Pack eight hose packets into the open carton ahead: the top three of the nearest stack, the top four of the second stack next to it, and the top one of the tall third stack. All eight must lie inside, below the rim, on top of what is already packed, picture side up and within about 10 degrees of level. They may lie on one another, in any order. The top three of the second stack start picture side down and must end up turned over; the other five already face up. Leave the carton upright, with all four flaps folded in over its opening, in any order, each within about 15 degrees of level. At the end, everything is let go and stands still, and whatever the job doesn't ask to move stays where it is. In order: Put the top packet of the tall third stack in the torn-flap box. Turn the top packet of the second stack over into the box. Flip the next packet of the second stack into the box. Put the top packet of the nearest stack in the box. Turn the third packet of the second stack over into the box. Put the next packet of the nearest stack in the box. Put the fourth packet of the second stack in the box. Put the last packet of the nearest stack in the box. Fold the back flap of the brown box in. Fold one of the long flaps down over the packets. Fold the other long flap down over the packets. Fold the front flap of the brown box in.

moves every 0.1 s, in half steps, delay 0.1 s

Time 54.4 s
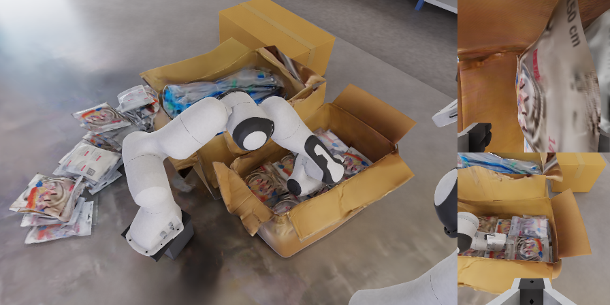C552 R666667416472588538581500559000e613606299 L617768433575539553468592477076e512655402

L465456476
L461432488496498496500e469428481
L452426498490494494500e459422486
L444416509484490493500
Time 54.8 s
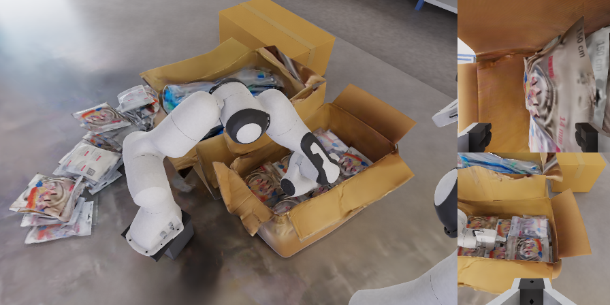C552 R666667416472588538581500559000e613606298 L609758429575539553470592475076e507643399

L443410515480490493500
L435402527478488491500
L429398531477486489500
L423394534479486487500
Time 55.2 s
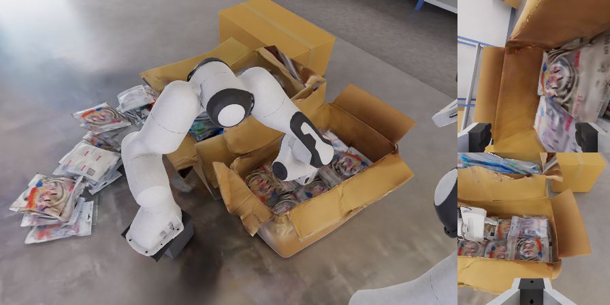C552 R666667416472588538581500559000e613606298 L596736435572542554481588457076e492624397

L419394534479484487500
L412392540479482485500
L408392542481482485500
L404396544485480485500
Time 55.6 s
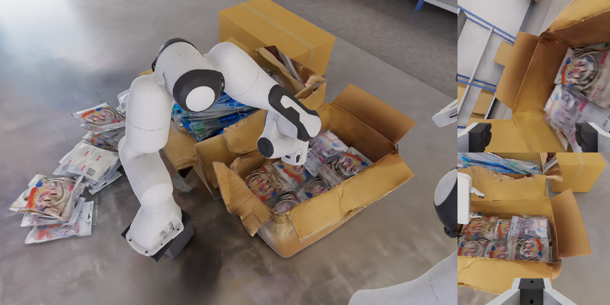C552 R666667416472588538581500559000e613606298 L581716442570543557495582443076e475611394

L402400545487480485500
L396406547489478486500
L392410549491476486500
L386420549493474488500
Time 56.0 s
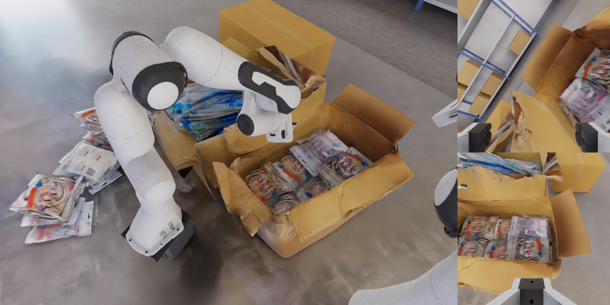C552 R666667416472588538581500559000e613606298 L561695453565541564515576437076e454603385

L386428547496474490500
L382442549498472494500
L378450552500470496500
L374474550502468500500
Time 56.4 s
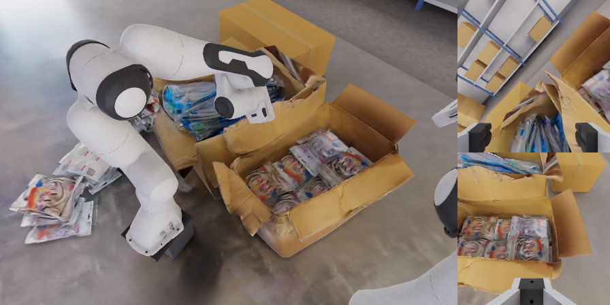C552 R666667416472588538581500559000e613606298 L536680464554538575533572439076e437601374

L374486548502468502500
L372502546502466504500
L370508546502466506500
L370520540502464510500
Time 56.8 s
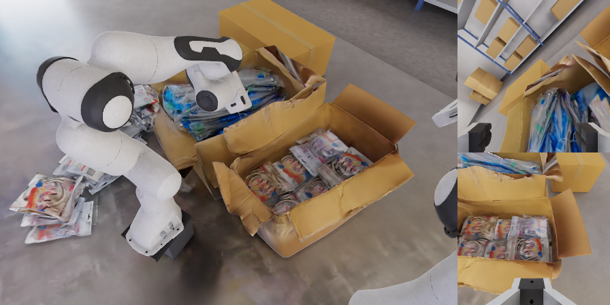C552 R666667416472588538581500559000e613606298 L506677476531538587548573451076e429603364

L370526536501464512500
L367532530499464512500
L367536526499464512500
L365542518499462514500
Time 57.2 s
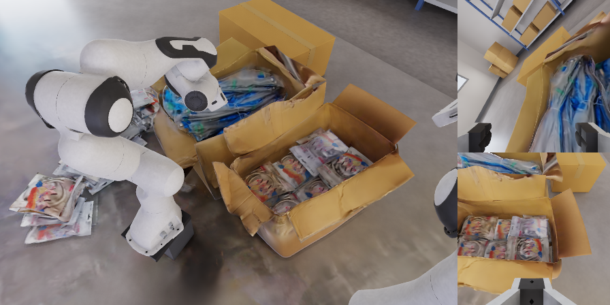C552 R666667416472588538581500559000e613606298 L482682483507540592553576463076e429604359

L367548514497462514500
L366552504495462514500
L366552502493462514500
L369556490491462514500
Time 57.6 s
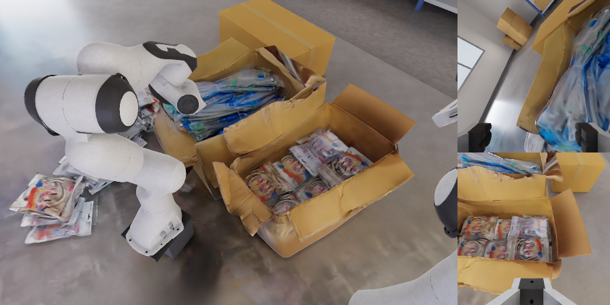C552 R666667416472588538581500559000e613606298 L453692486478542588555580476076e430603359

L369558484491462514500
L369562474489464515500
L372564470489464515500
L376564460487464513500
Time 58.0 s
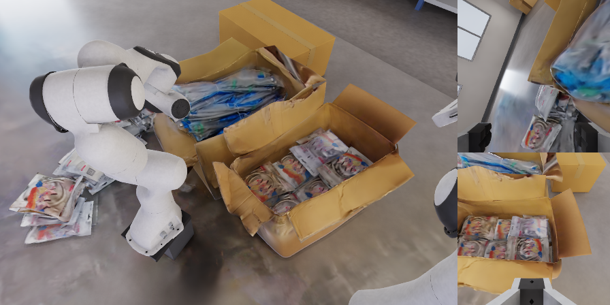C552 R666667416472588538581500559000e613606298 L425705482450544575553584485076e432602364

L378566452486462511500
L383566441486464509500
L385566437486464511500
L391564431486466509500
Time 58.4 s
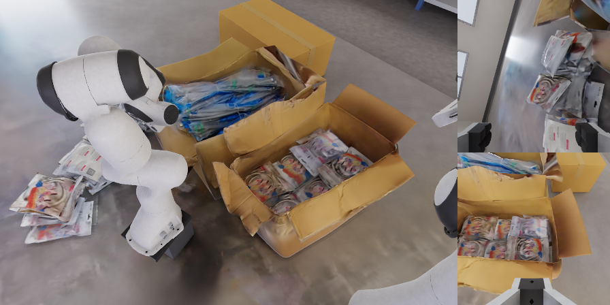C552 R666667416472588538581500559000e613606298 L399718471429547553550586491076e433601375

L392564425488466509500
L398562421488466505500
L404562418488466505500
L410562418490468502500
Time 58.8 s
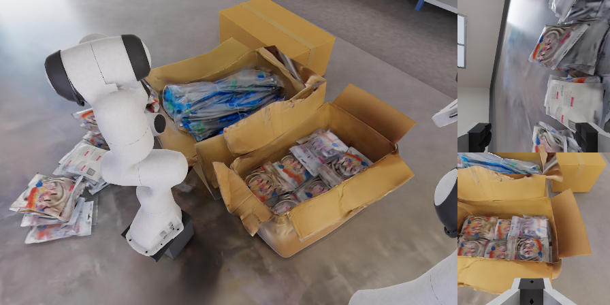C552 R666667416472588538581500559000e613606298 L377732454416547528548588496076e431603390

L414560418490470504500
L422558420492472502500
L426556423494472502500
L433552431494476500500
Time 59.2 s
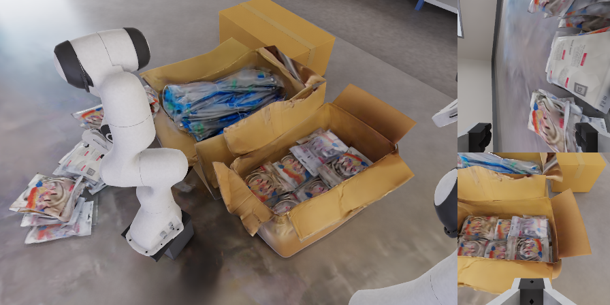C552 R666667416472588538581500559000e613606298 L360744436412546504547589501076e426608407

L439550435496478498500
L451542446498482498500
L460536450498484498500
L472526467498490500500e471522521
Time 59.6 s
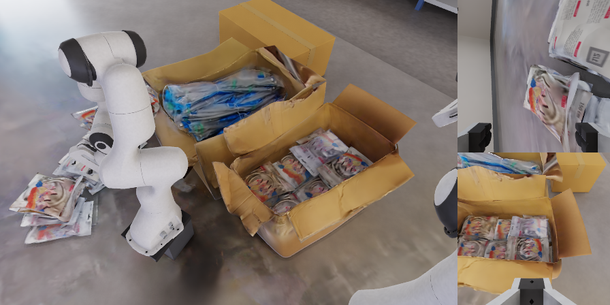C552 R666667416472588538581500559000e613606298 L348753423412547488546588507076e420616419

L483518479500494500500e476516511
L494508492
hold
L502502502
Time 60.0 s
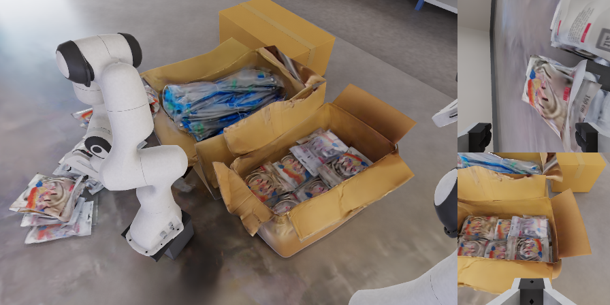C552 R666667416472588538581500559000e613606298 L344756419413547484546588509076e416619422

hold
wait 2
L502512498498502502500
L502520498
L500546498498504510500
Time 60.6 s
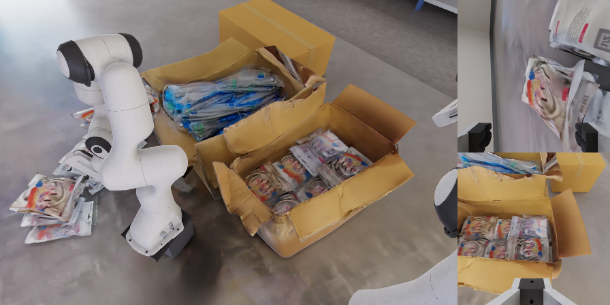C552 R666667416472588538581500559000e613606298 L345757419413546484545589508076e416622424

L498564498499506516500
L496582496497508520500
L494586496497508520500
L474560497499504514500
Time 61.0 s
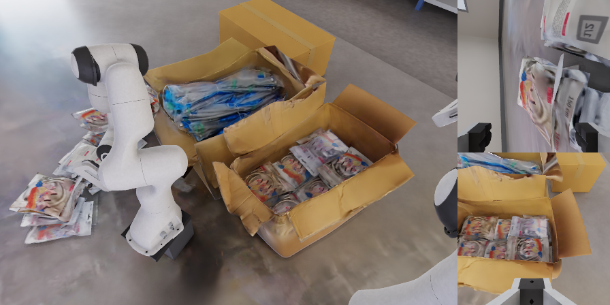C552 R666667416472588538581500559000e613606298 L344771417407536488536593504076e414636438

L460538496500502508500
L456514496
L460508496
L472510497
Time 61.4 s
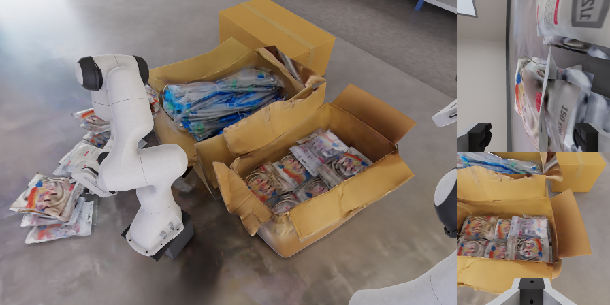C552 R666667416472588538581500559000e613606298 L337778417405531490531595504076e410649444

L474508499
L474508499
L472506497
L476506497
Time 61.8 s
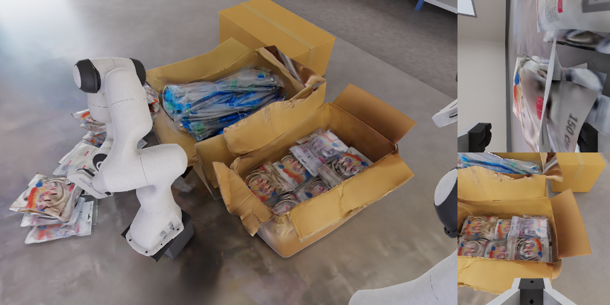C552 R666667416472588538581500559000e613606298 L332780416405531490531595503076e407651444

L480506499
L490502498
L490500498
L492492498498500500483
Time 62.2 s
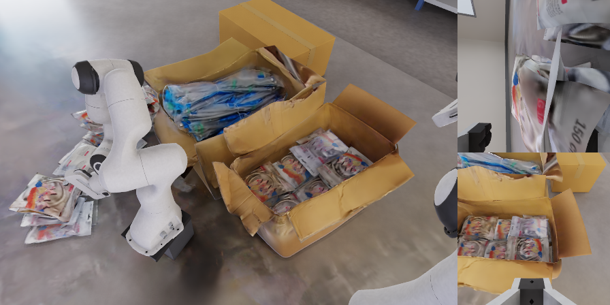C552 R666667416472588538581500559000e613606298 L330781416405531490531595503076e406652444

L492484498498500500483
L492476500500500500471
L496472502500500500490
L494474498500500500471
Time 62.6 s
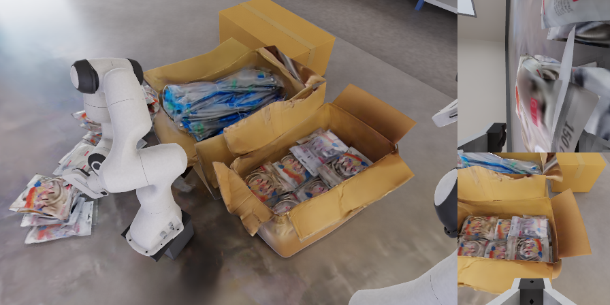C552 R666667416472588538581500559000e613606298 L329778416405531490531595503039e406650443

L490478498498500500490
L490486498498500500471
L494490500500500500489
L498494500500500500494
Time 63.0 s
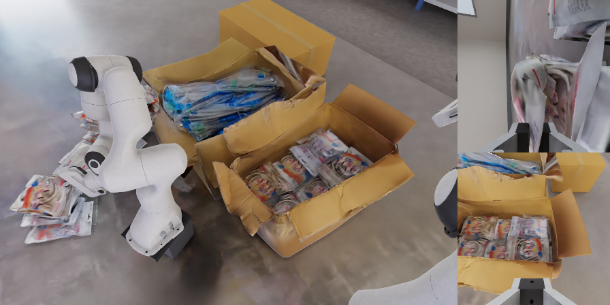C552 R666667416472588538581500559000e613606298 L327775415405531490530595503006e406647441

L500494500500500500494
L498486500500500500494
L498478500
L498460500
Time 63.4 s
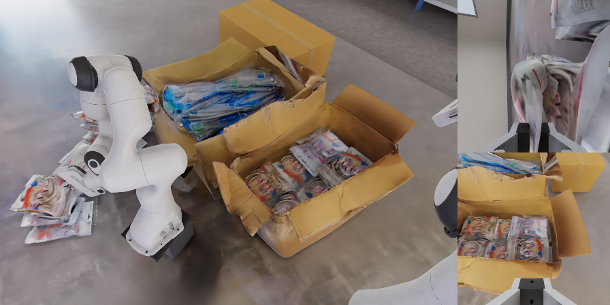C552 R666667416472588538581500559000e613606298 L327773415405530490530595503006e407645441

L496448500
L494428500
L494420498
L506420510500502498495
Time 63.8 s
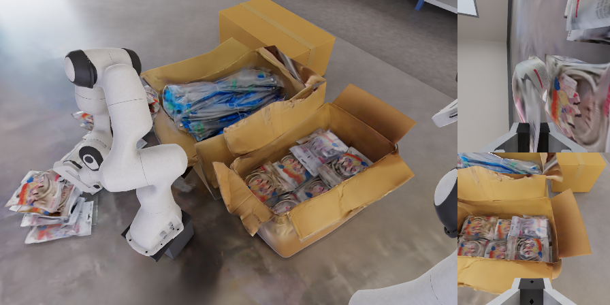C552 R666667416472588538581500559000e613606298 L325761416405531490530595503006e410634434

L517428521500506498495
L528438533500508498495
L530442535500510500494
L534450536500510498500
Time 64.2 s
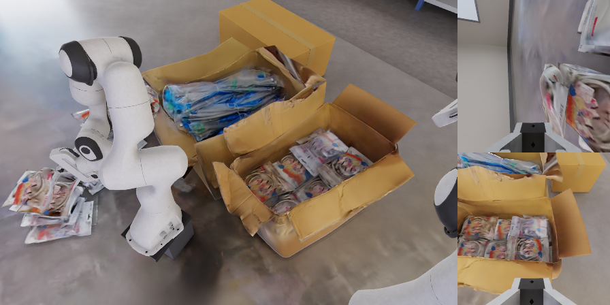C552 R666667416472588538581500559000e613606298 L329749421405532494532595502000e416622425

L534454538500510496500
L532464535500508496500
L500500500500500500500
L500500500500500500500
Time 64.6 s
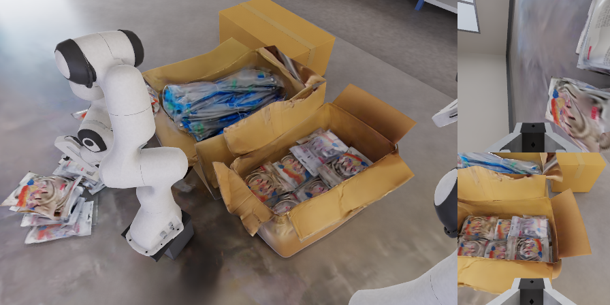C552 R666667416472588538581500559000e613606298 L335741428406534501534594501000e421614415

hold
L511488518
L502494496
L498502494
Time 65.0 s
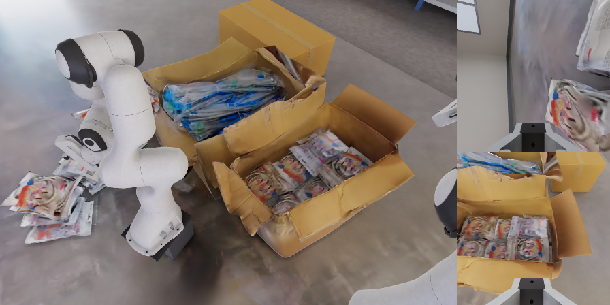C552 R666667416472588538581500559000e613606298 L335741429406534501534594501000e421614416

hold
hold
hold
hold
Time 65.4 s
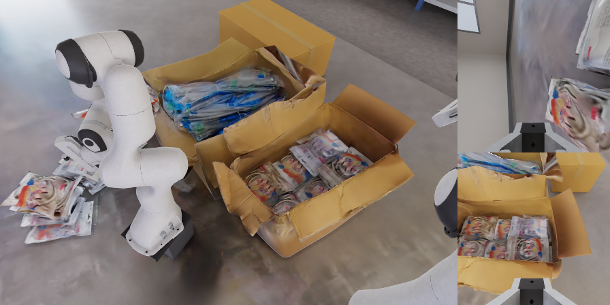C552 R666667416472588538581500559000e613606298 L335741428406534501534594501000e421614416

hold
L500500498500500500540
L500502498500500500540
L500506496500498498540
L500510494500498498540
L500512494500498496533
